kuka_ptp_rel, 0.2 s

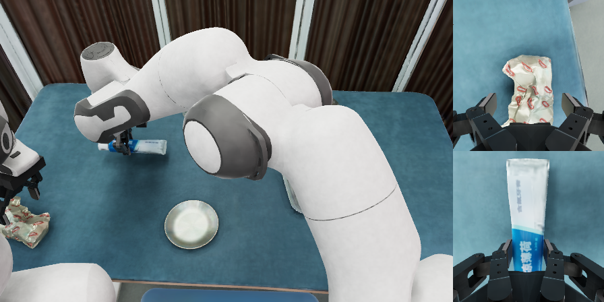R joints 37 47 11 -83 -12 135 93, 526 282 64, 7 6 -100, -99 -6 -8, 39. L joints 14 3 21 -151 15 144 85, 302 490 74, -23 5 -97, -92 31 23, 85. Camera -113 -39 819, 63 4 -77, 4 -100 -2

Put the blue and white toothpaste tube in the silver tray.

R: PTP_REL {A1 -0.03, A2 -0.56, A3 0.06, A4 -0.02, A5 0.15, A6 -0.52, A7 -0.07}
R: GRIP(0.0)
L: PTP_REL {A1 -0.29, A2 0.24, A3 0.17, A4 0.25, A5 0.10, A6 -0.30, A7 -0.43}
L: GRIP(85.0)
